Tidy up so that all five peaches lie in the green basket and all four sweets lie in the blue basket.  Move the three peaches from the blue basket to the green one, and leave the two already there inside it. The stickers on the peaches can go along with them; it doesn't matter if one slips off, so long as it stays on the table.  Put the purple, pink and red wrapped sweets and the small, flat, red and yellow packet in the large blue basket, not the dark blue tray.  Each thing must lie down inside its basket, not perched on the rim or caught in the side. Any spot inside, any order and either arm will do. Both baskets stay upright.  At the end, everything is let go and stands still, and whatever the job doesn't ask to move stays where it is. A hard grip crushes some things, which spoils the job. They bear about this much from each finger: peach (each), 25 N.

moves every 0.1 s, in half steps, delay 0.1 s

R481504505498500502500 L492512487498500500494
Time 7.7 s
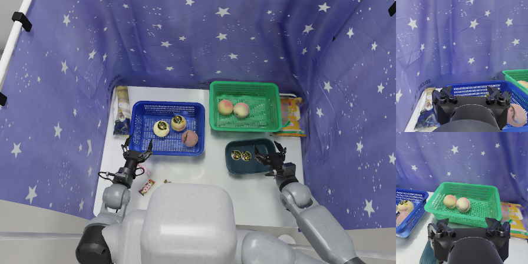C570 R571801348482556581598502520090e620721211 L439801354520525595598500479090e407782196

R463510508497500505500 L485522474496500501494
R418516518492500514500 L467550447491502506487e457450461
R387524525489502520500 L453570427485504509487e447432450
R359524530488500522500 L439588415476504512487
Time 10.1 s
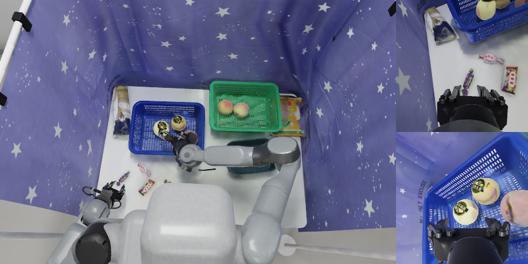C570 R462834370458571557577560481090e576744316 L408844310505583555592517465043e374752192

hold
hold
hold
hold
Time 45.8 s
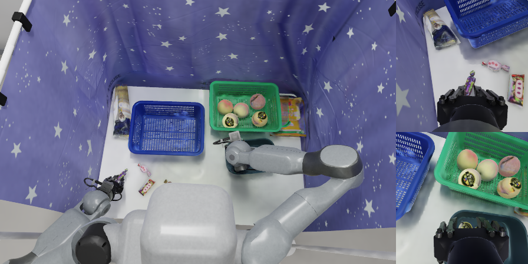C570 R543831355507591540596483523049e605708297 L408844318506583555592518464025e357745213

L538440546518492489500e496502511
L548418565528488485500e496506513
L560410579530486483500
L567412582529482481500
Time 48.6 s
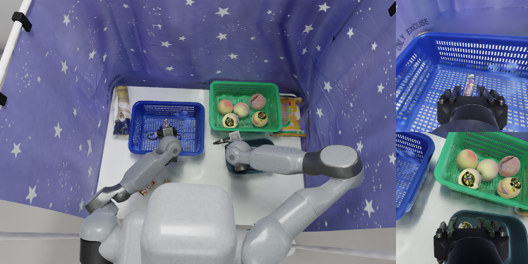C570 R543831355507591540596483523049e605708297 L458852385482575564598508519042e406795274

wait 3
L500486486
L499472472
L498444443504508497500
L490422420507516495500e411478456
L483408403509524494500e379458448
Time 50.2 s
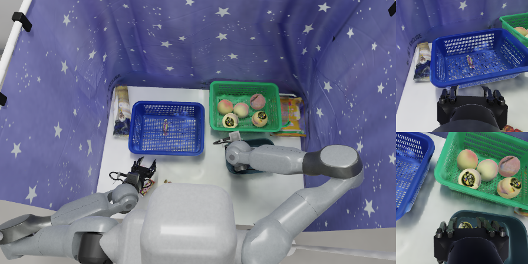C570 R543831355507591540596483523049e605708297 L443828332517569570596503473055e352751248

L460566373486532502500
L461568381485528505500
L462568387487524504500
L475552415490516502500
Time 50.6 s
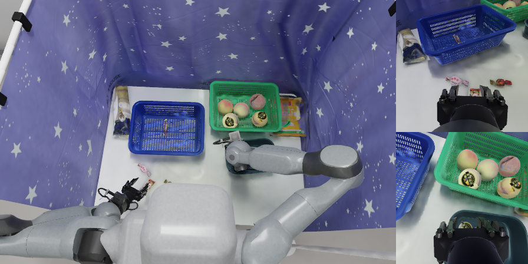C570 R543831355507591540596483523049e605708297 L436841306532574559587501451055e345729248

L478540441492510503500
L491516473
L496506489
hold
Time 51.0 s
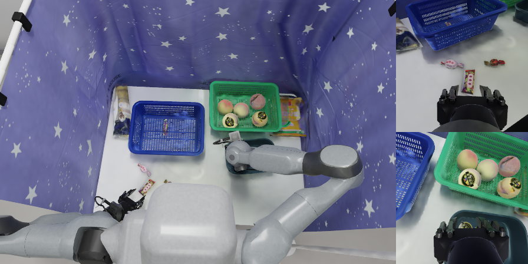C570 R543831355507591540596483523049e605708297 L433846299533577555585501447055e345727248

hold
L507510505
L513520514500498498500
L517534528
L517540538500496500500
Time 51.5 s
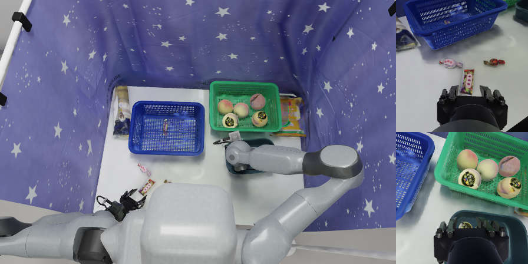C570 R543831355507591540596483523049e605708297 L435849300534577555585500448055e346730247

L514536534
L511528531
L508522521
L505518519
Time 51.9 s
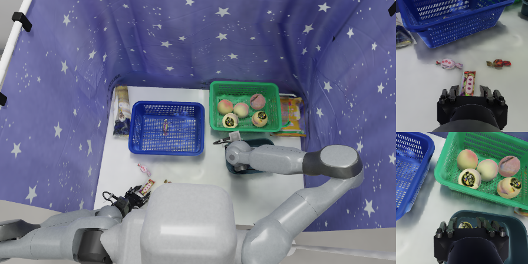C570 R543831355507591540596483523049e605708297 L438857306533577555586500449055e348741245

L504510511502500500494
L501502506502500500494
L498502502500500502488
L498502502500500502488
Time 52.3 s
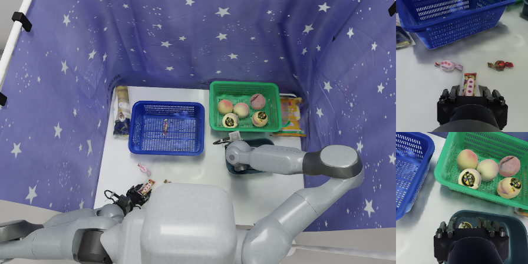C570 R543831355507591540596483523049e605708297 L439857307533576555586500449050e349743244

L498504502500500502488
L496504503500500500488
L494482501498500500488
L494462501498500502488
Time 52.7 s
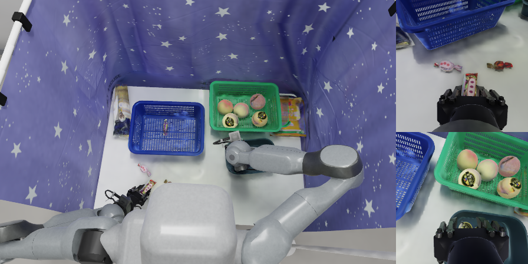C570 R543831355507591540596483523049e605708297 L438857307533577555586500449037e348741245

L503438504502500500494
L509430503502500498494
L506456501500500498494
L508482501500500500504
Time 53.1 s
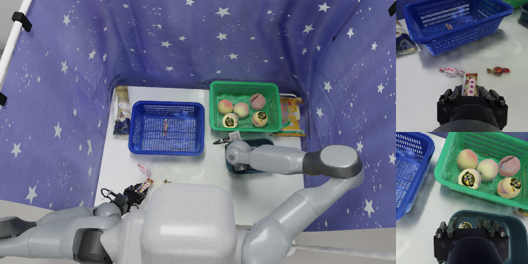C570 R543831355507591540596483523049e605708297 L438846308533577555586500449037e346735247

L504496499
L504496501
L504498501
L504498501
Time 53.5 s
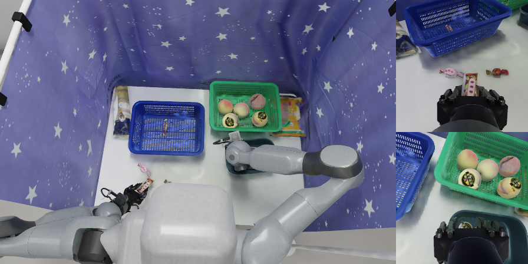C570 R543831355507591540596483523049e605708297 L438846307532577555586500449037e346734247

hold
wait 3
L506486513502498498500
L512472524504494497500
L525442551508486497500
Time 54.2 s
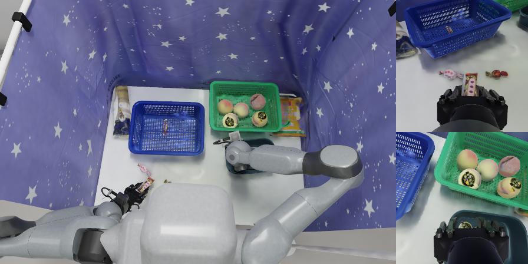C570 R543831355507591540596483523049e605708297 L439844310532576556587500451037e347736247

L538418567509478494500
L553408586512474490500
L559414595510472488500
L559432608508468488500
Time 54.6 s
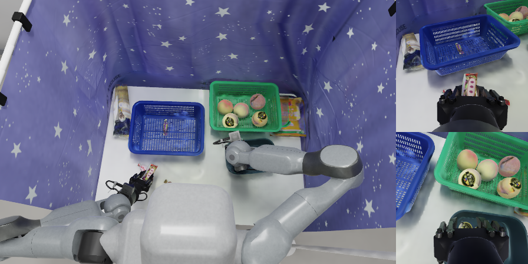C570 R543831355507591540596483523049e605708297 L446831323524572564594499465037e350745247

L561442617507466491500
L559470622501466492500e621668544
L558488626499466492500
L553522623495464495500
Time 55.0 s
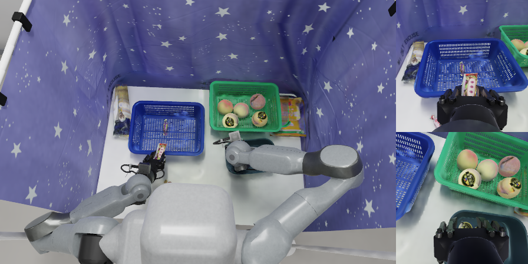C570 R543831355507591540596483523049e605708297 L459821348511570570599493492037e373778255

L556546616491464497500
L550576601488466500500e633556587
L548592589486468502500e622534583
L537598575485472505500
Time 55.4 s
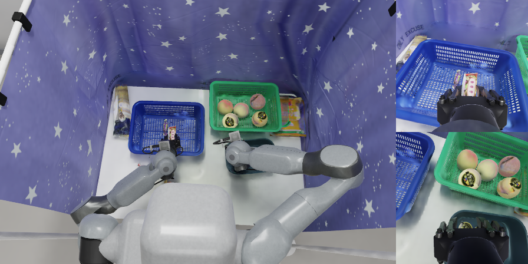C570 R543831355507591540596483523049e605708297 L470833369495575566598492517037e400793269

L535594565487478504500
L518580548491484506500
L512568533493490505500
L505552517496496503500
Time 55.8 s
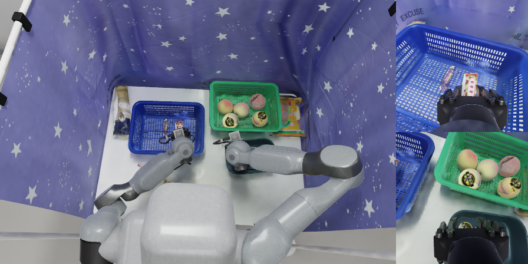C570 R543831355507591540596483523049e605708297 L476848379486579560596495529037e415795278

L504540511
L499530506e496494515
L501522504e494492515
L496510503500500502519
